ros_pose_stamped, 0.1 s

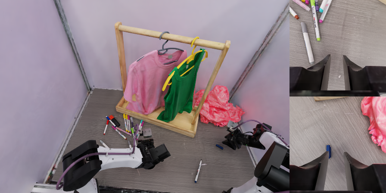R 327 -391 81, 51 58 -64, 83 -53 18, 32. L 236 65 69, 75 12 -65, 20 -98 4, 28. Camera -104 59 864, 68 4 -73, 7 -100 1
right_pose: {position: {x: 0.3275, y: -0.3907, z: 0.0812}, orientation: {x: -0.775, y: -0.469, z: -0.404, w: 0.128}}
right_gripper: {position: 0.0318}
left_pose: {position: {x: 0.2356, y: 0.0650, z: 0.0690}, orientation: {x: -0.903, y: -0.099, z: -0.418, w: 0.021}}
left_gripper: {position: 0.0276}

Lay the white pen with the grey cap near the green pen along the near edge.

right_gripper: {position: 0.0325}
left_pose: {position: {x: 0.2366, y: 0.1036, z: 0.0634}, orientation: {x: -0.890, y: -0.152, z: -0.428, w: 0.040}}
left_gripper: {position: 0.0282}
